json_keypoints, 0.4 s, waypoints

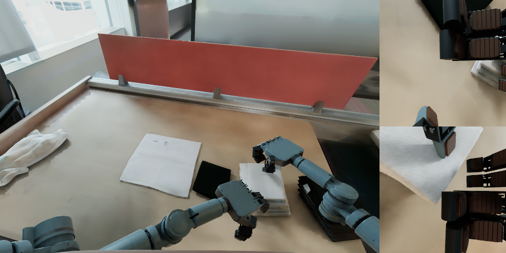R 529 -320 67, -10 0 -99, -99 -2 10, 36, tips -72 -75 106, -78 -120 115, -56 -132 113, -14 -82 62, 5 -92 54. L 309 -191 49, -19 16 -97, 75 -61 -25, 125, tips -81 55 119, -109 194 101, -85 209 96, -12 83 62, 8 92 54. Base. Camera 58 -1 677, 76 -1 -65, 0 -100 2
{"right": {"points": [541.3, -319.8, 186.6, 556.5, -319.1, 64.3, 500.9, -320.4, 70.2], "thumb": [-72.2, -75.0, 106.4], "index": [-78.1, -120.1, 114.8], "middle": [-55.6, -132.0, 112.9], "ring": [-14.2, -81.7, 61.8], "little": [5.5, -92.4, 53.9]}, "left": {"points": [331.6, -210.4, 164.9, 363.4, -235.6, 30.6, 254.0, -147.1, 66.7], "thumb": [-80.5, 55.2, 118.6], "index": [-108.7, 193.8, 101.3], "middle": [-85.0, 208.7, 95.7], "ring": [-12.1, 82.9, 62.1], "little": [8.2, 92.1, 53.9]}, "base": [0.0, 0.0, 0.000]}

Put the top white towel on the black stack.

{"right": {"points": [535.4, -319.1, 182.1, 541.6, -318.8, 60.8, 504.7, -319.6, 64.6], "thumb": [-71.5, -80.5, 100.7], "index": [-75.3, -114.0, 112.5], "middle": [-48.1, -113.3, 104.8], "ring": [-14.2, -81.7, 61.7], "little": [5.4, -92.3, 53.7]}, "left": {"points": [331.3, -210.4, 164.8, 362.7, -235.4, 30.6, 254.1, -147.5, 66.5], "thumb": [-79.8, 54.6, 118.7], "index": [-108.7, 193.6, 101.4], "middle": [-84.8, 208.3, 96.0], "ring": [-12.1, 82.8, 62.0], "little": [8.2, 92.1, 53.8]}, "base": [0.0, -0.1, 0.000]}
